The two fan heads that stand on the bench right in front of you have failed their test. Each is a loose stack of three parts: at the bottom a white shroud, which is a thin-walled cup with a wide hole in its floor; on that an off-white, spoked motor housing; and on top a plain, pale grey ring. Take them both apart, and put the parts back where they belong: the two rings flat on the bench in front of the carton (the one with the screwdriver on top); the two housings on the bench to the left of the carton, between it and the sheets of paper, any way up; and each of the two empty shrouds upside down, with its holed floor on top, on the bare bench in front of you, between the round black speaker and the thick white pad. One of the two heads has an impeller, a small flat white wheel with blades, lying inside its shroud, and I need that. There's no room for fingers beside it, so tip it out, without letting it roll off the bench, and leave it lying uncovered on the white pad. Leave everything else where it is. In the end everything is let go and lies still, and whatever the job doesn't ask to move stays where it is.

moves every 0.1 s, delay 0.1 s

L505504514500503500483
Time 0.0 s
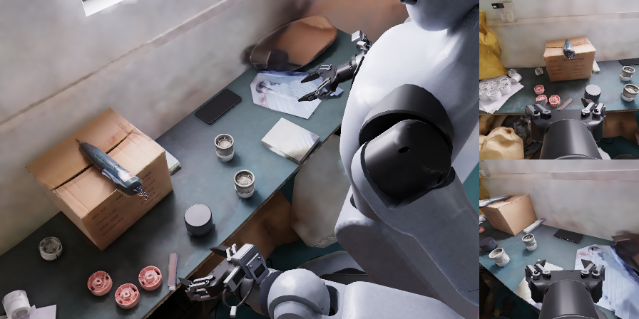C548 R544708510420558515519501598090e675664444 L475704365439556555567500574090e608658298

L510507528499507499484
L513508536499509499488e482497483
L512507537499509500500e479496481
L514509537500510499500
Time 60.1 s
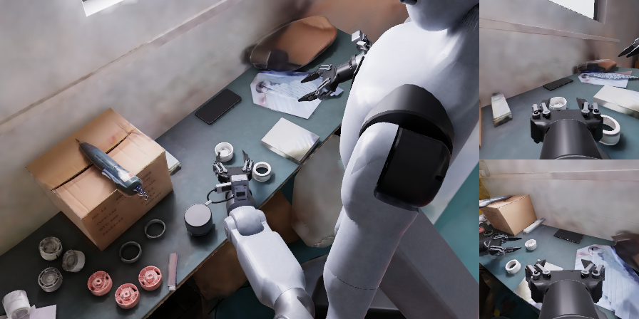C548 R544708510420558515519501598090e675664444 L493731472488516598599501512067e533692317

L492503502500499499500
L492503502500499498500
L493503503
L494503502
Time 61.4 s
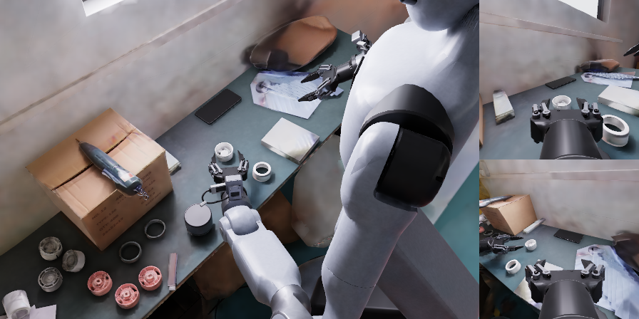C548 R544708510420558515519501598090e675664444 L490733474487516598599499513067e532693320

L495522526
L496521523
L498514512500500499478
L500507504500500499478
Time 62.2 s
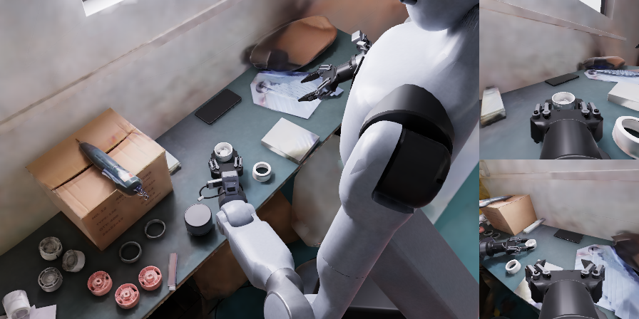C548 R544708510420558515519501598090e675664444 L488739483487516598599498513053e531697331

L500462497
L501481500e504500497
Le505502501
hold
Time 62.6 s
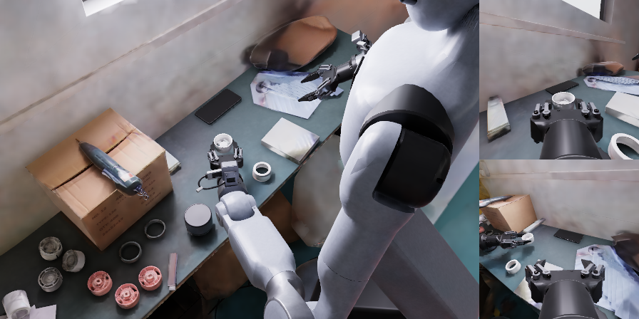C548 R544708510420558515519501598090e675664444 L487729482487516598599498513053e531695327

hold
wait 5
L511498504499504508490
L522496508497507515490
L528493510497509518490
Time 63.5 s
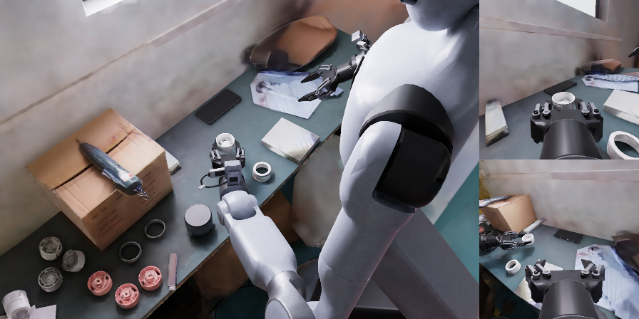C548 R544708510420558515519501598090e675664444 L490729483489516598599506510053e531695327

L527492509497509518490
L526494508498508518490
L527494508498508518490
L528496508497509518490
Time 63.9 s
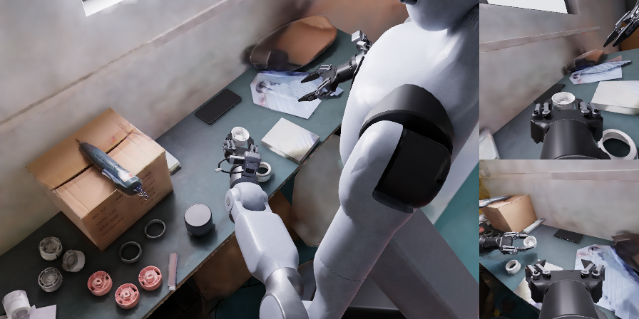C548 R544708510420558515519501598090e675664444 L501727487496518598595532498053e528694327

L526495508497509518490
L526495508497508518490e496500504
L527495508497508518490e497500504
L529493510498509517490
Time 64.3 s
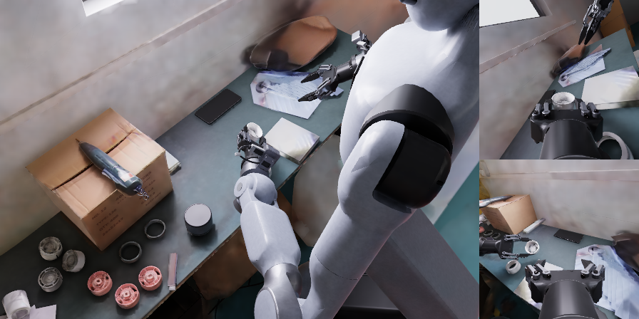C548 R544708510420558515519501598090e675664444 L512725490502523597582556485053e525693328

L530493510498509518490
L530494510498508518490
L530495509498508515490
L522496507498506510490
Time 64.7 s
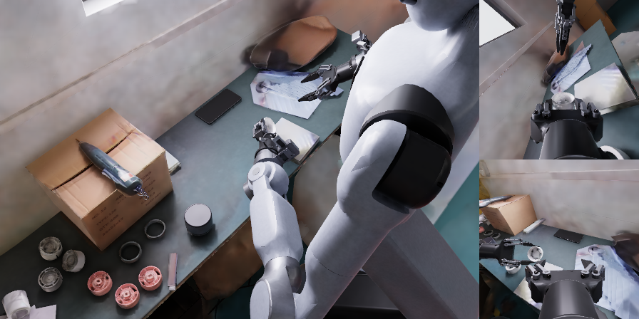C548 R544708510420558515519501598090e675664444 L523724493507528596563573474053e522693331

L516499506499504508490
L515501506499504507490
L515502505499503506490
L511501504499502505490e502502505
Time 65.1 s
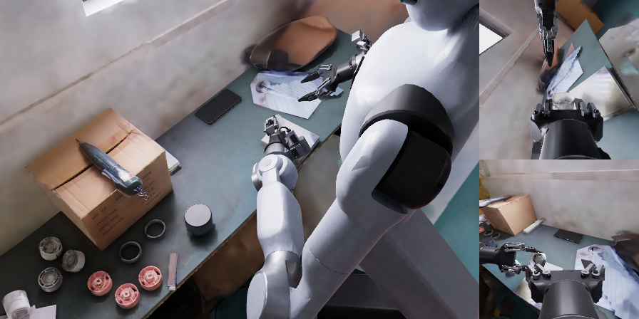C548 R544708510420558515519501598090e675664444 L530724496509531595552580469053e521693334

L510501503500502504490
L508501502500502503490
L507502502499502503490
L504502501
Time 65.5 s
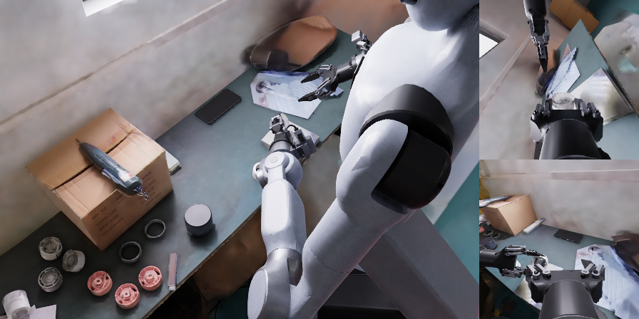C548 R544708510420558515519501598090e675664444 L533724497510532594547582467053e521694335

L503500502
L505502502500501502490
L506502502500501503490
L503502501
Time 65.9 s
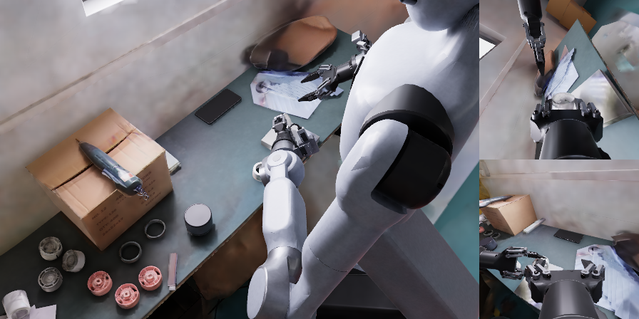C548 R544708510420558515519501598090e675664444 L535724497511532594544583466053e521694336

hold
hold
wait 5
L500500500502508521490
L500500500504515542490
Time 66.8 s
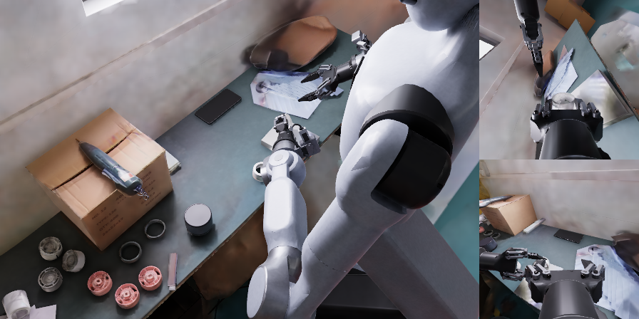C548 R544708510420558515519501598090e675664444 L535725498510532594537586466053e519693337

L499502498505518550490
L501503498505518549490
L501504498504517549490
L500503498504517550490e474482509
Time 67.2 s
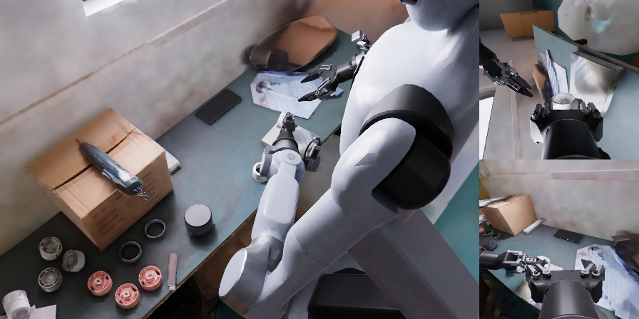C548 R544708510420558515519501598090e675664444 L535724498510532594465590474053e507686340

L500502498504518550490e476482509
L500502498504517549490
L499502498505517549490
L502502498505518549490
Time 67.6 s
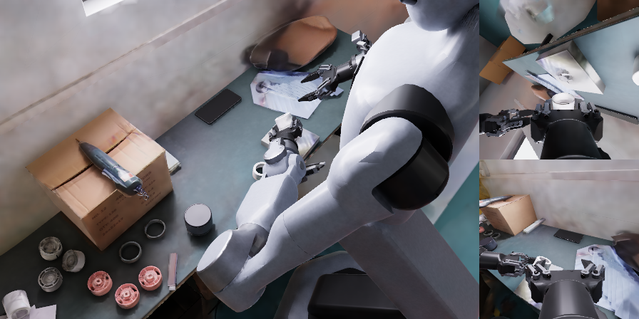C548 R544708510420558515519501598090e675664444 L535724498510532594409542495053e497679344

L501501499502510528490
L500501499500503507490
hold
hold
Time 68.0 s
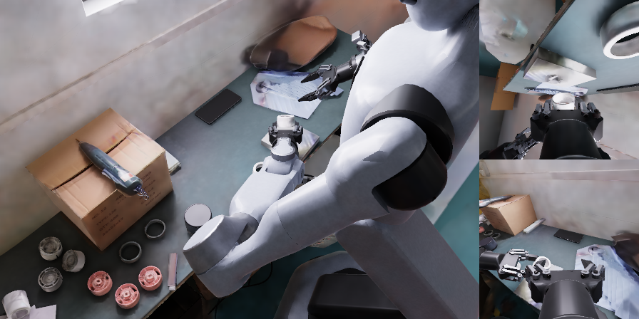C548 R544708510420558515519501598090e675664444 L535725498511533594401510508053e491674348

hold
hold
L491496488502499501490
L482492477504499501490
L478492471504499501490
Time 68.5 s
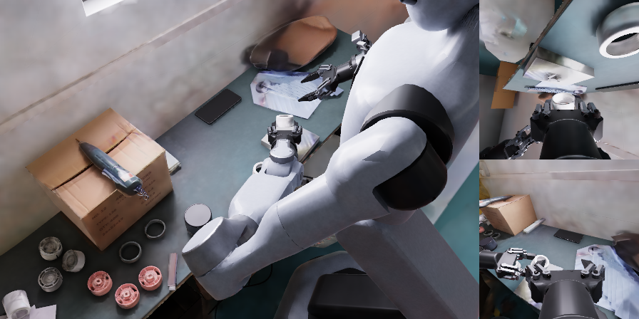C548 R544708510420558515519501598090e675664444 L533723495510531595401509508053e491672345

L478497472504500502490
L479502472504500502490
L477507471503499501490
L476509471503499501490
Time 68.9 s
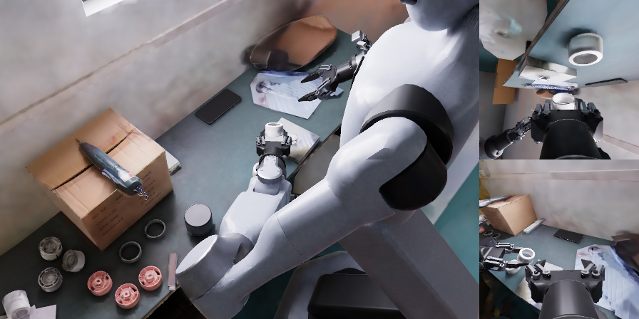C548 R544708510420558515519501598090e675664444 L524722484509524597401506508053e490668333

L476510470503499501490
L475511471503499501490e509496474
L476511471503499502490e511497475
L474510471504498502490
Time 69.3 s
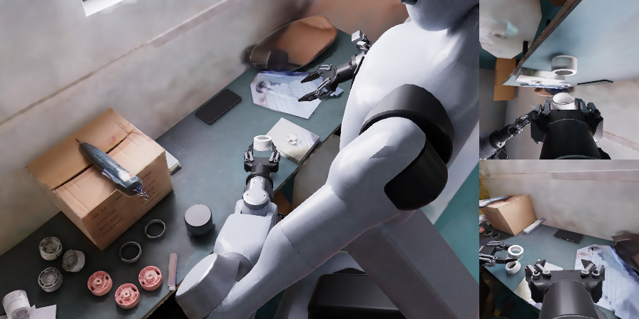C548 R544708510420558515519501598090e675664444 L516724473509519598400505508053e492665323

L474509471504499501490
L475513470504499501490
L475515471504498502490e515505482
L479517472503499502490e518509483
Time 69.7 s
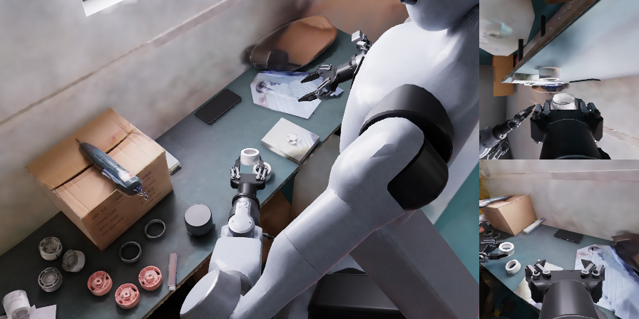C548 R544708510420558515519501598090e675664444 L507727462508512599400503508053e495663316

L484511482
L491515490502498501490
L498516494
L501521493501500500490e517518499
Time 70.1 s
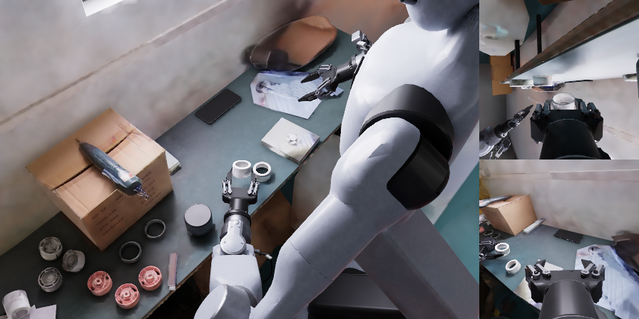C548 R544708510420558515519501598090e675664444 L502732455506508599400501506053e500666312

L500516494e520518497
L497513495502498500490
L498510497
L500510497
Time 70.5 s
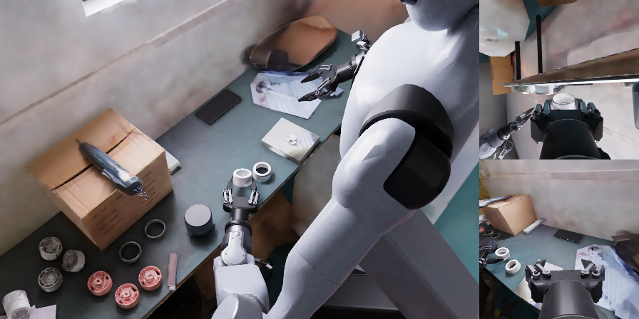C548 R544708510420558515519501598090e675664444 L502737453506506600400500506053e505672312

L500507497e514510497
L500506497e517511495
L498505499
L498504499
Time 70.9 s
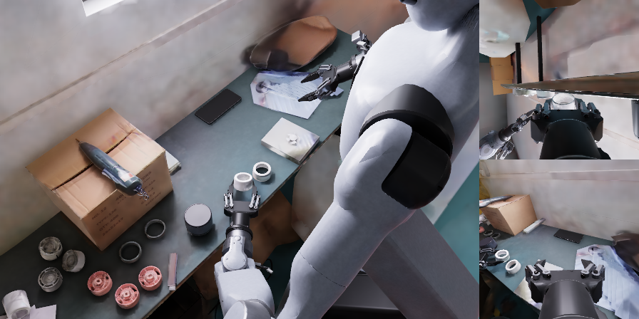C548 R544708510420558515519501598090e675664444 L502740452506506600400500506053e509675311

L500504499
L500503499500500501515e514508497
L500501500500500500515e517510496
L498499500500499499512
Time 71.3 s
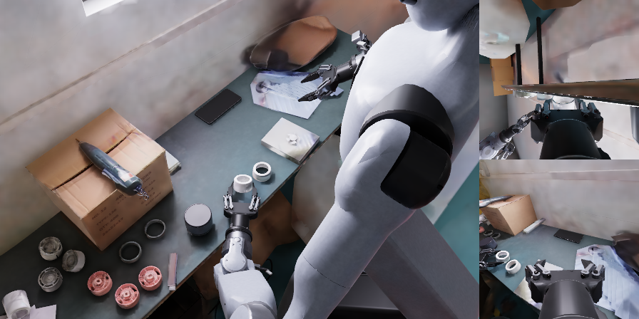C548 R544708510420558515519501598090e675664444 L502741452507506600400499507060e512677311

hold
hold
hold
hold
